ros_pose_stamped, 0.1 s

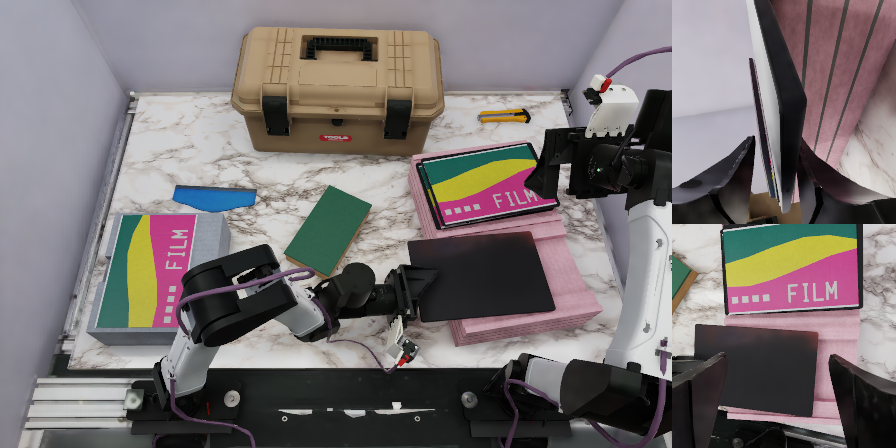R 288 -328 318, 70 20 -69, 16 -98 -12, 85. L 205 -153 96, 12 -97 -19, -2 19 -98, 30. Camera -156 25 960, 49 0 -87, 0 -100 0
right_pose: {position: {x: 0.2883, y: -0.3279, z: 0.3175}, orientation: {x: -0.917, y: -0.052, z: -0.386, w: 0.087}}
right_gripper: {position: 0.0849}
left_pose: {position: {x: 0.2046, y: -0.1527, z: 0.0963}, orientation: {x: -0.047, y: 0.770, z: -0.635, w: 0.040}}
left_gripper: {position: 0.0305}

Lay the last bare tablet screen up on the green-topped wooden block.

right_pose: {position: {x: 0.3003, y: -0.3451, z: 0.3356}, orientation: {x: -0.903, y: -0.067, z: -0.422, w: 0.037}}
right_gripper: {position: 0.0852}
left_pose: {position: {x: 0.2047, y: -0.1527, z: 0.0953}, orientation: {x: -0.046, y: 0.769, z: -0.637, w: 0.041}}
left_gripper: {position: 0.0000}
